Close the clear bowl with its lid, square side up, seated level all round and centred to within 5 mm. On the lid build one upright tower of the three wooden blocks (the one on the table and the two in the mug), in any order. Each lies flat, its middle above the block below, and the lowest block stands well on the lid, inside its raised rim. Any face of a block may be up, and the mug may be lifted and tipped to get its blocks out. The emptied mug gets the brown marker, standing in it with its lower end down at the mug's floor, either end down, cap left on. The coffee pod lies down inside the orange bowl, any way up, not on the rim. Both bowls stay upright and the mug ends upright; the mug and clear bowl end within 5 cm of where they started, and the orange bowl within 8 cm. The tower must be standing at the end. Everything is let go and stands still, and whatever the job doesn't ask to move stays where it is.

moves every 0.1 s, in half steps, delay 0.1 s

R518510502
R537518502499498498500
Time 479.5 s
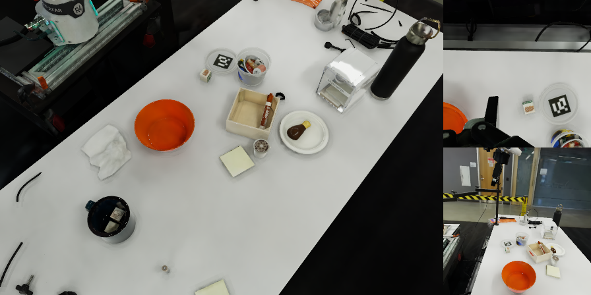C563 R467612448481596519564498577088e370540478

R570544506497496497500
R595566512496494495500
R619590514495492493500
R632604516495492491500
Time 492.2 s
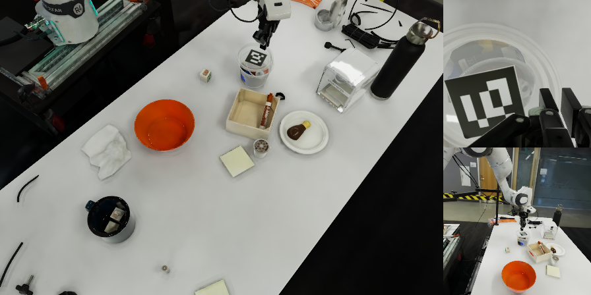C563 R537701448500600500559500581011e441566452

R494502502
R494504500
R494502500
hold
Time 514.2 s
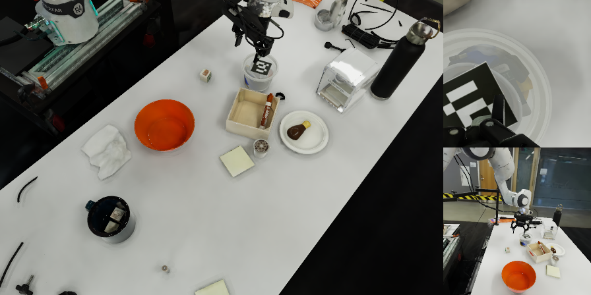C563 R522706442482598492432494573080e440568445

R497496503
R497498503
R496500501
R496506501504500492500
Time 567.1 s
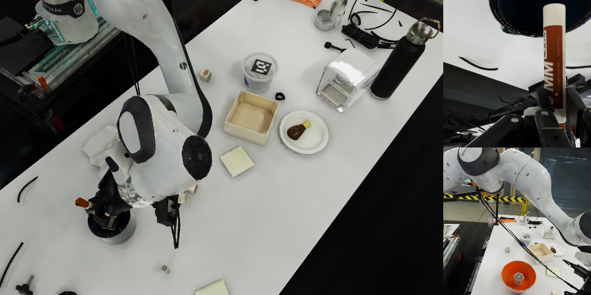C563 R431680307429571498502500400017e437593414

R499498504
R499500504
R499502504
R499502504
R499502504
R499502504
R499502504
R501502504
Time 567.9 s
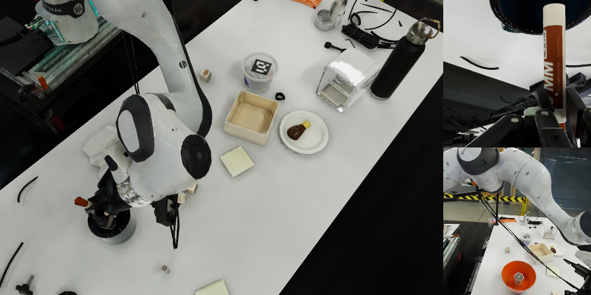C563 R430680307429571499502500400017e437593414

hold
hold
hold
hold
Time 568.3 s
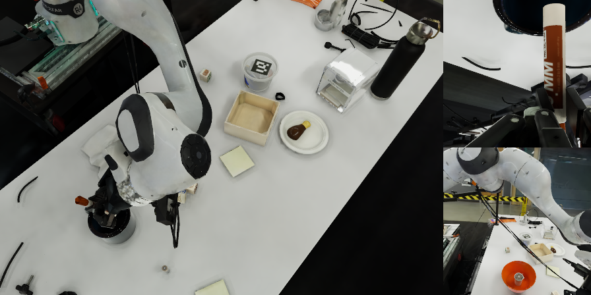C563 R431680308430571499502501400017e437593414

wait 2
R497522499
R497544499
R497572497
R497592492
R496602489
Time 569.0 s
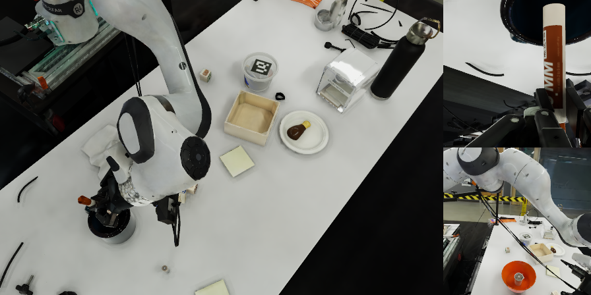C563 R431685309430572500502502400017e437594414

R497606486
R499588484494498502490
R500568481494498502490
R504548480494498502490
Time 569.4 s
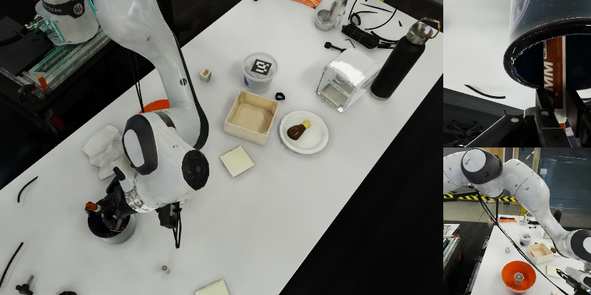C563 R430698310430571500502503400017e438599412

R505536479
R507524478
R507518478
R505514479
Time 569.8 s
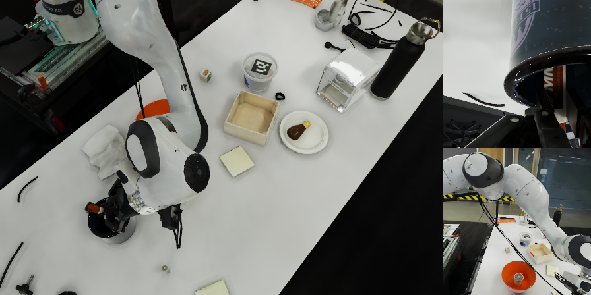C563 R430702310429571500502502400017e438602412

R505514479
R504512480
R501510485
R501506491
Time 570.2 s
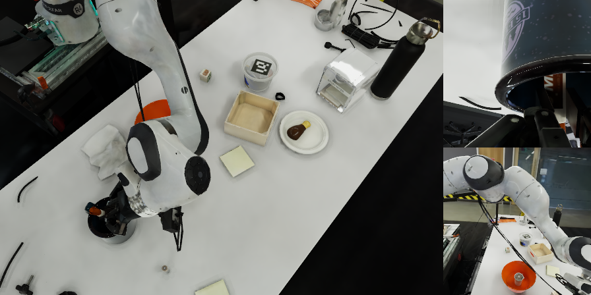C563 R430703308430571499503501400017e438603411

R501502496
hold
hold
hold
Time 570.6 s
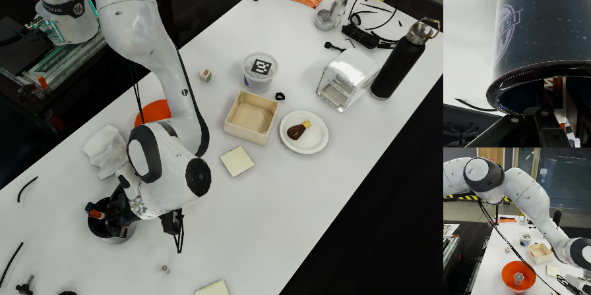C563 R430703307430571498503500400017e438605410

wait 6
R499500503500502500516
R499500503500502500516
R499500503500502500516
R498496501501500502508
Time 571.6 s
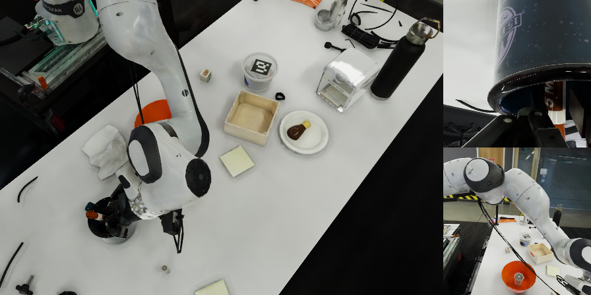C563 R430704308430571499502500400029e438605410

R501490497
R503484497
R503486497
R502488499
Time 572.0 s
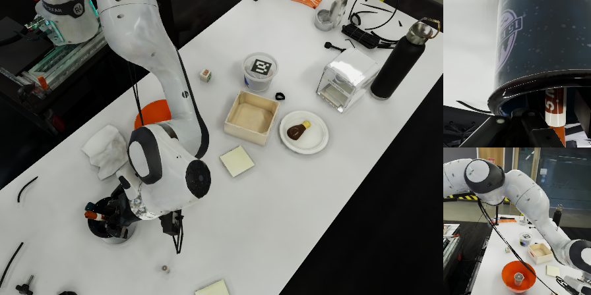C563 R430705307429571498502500400033e438606410

R501492504
R499494504
R499494504
R508476504
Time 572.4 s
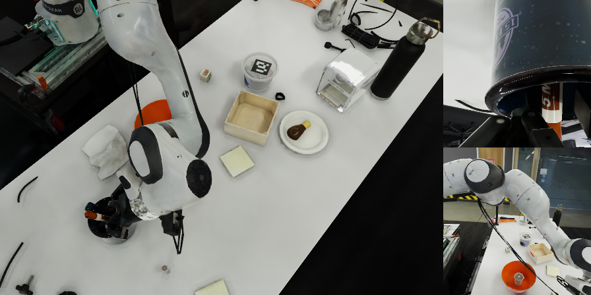C563 R430704307429571498502500400033e438606410

R516456503
R528430501
R534412499503496497500
R563420516514482487500
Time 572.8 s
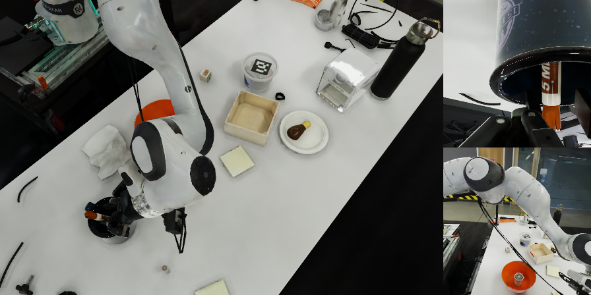C563 R433698308429571499501500400033e438604411

R588436535526470476500
R620474566541448458507
R640508593552432444507
R645542606557414432510
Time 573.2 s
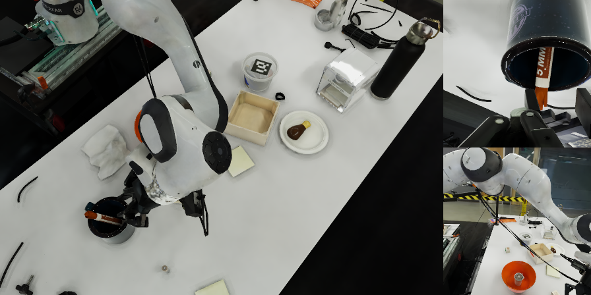C563 R447689311439579497519510402037e438595414

R638558611555404426500
R627576610544400425507
R617586606536400426500
R589592592523416437500
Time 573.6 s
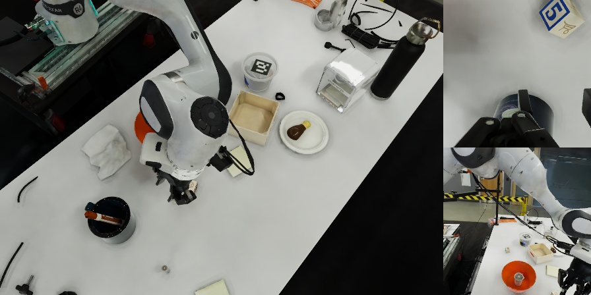C563 R471698323471596498566518427046e434583417

R567592576514432449500
R537576551505454466500
R520558533502470476500
R510534518501484485500
